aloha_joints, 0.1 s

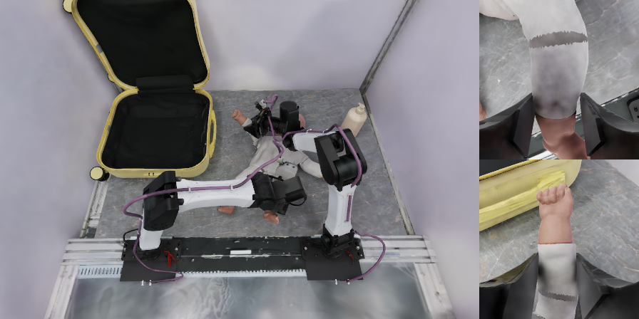R joints 18 116 66 33 -40 -11, 465 -34 110, 48 85 -22, 87 -49 -1, 41. L joints -78 112 91 -47 -24 -47, 138 -115 100, 46 -26 -85, -44 -90 4, 47. Camera -181 -8 937, 50 1 -86, 0 -100 -1
[-1.355, 1.952, 1.590, -0.812, -0.415, -0.828, 0.54, 0.322, 2.022, 1.147, 0.581, -0.698, -0.194, 0.47]

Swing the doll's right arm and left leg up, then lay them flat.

[-1.299, 1.987, 1.745, -0.922, -0.363, -0.759, 0.33, 0.278, 1.969, 1.001, 0.909, -0.769, -0.081, 0.30]
